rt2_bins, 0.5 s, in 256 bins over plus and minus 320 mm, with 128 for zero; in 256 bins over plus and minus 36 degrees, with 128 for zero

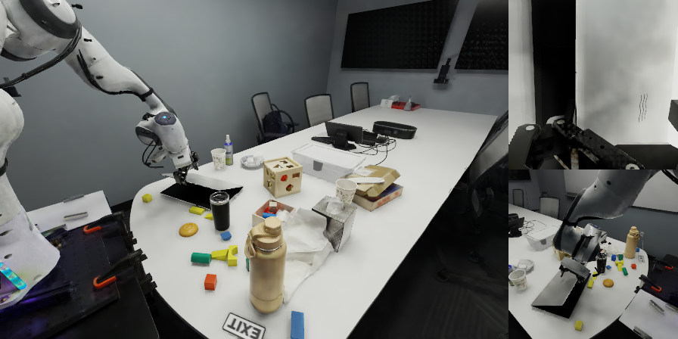R 529 311 106, 29 32 -90, 84 38 40, 88. Camera 186 -574 585, 57 69 -44, 77 -64 -1

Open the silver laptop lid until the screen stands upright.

0 151 138 149 128 127 128 0
